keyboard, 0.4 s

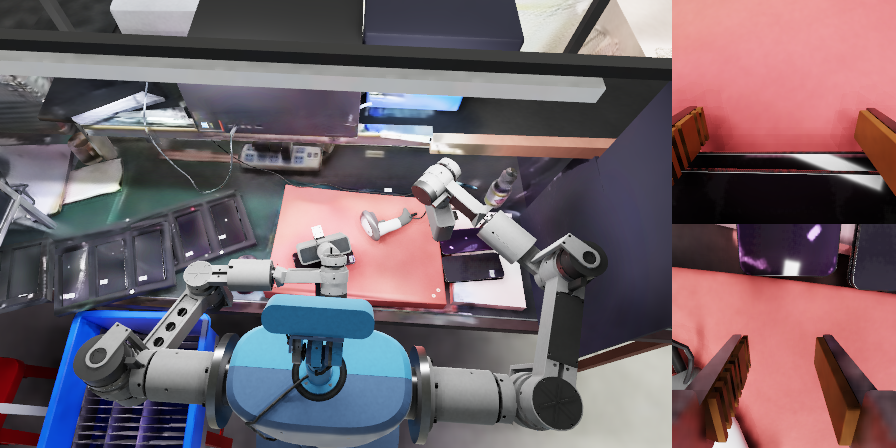R 283 1024 542, 10 99 1, 11 0 -99, 30. L -52 1075 525, -17 82 55, 96 -1 29, 67. Camera 1151, 0 88 48, 100 0 0

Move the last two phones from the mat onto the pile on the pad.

R> x1 L> d8 r10 s15 e5
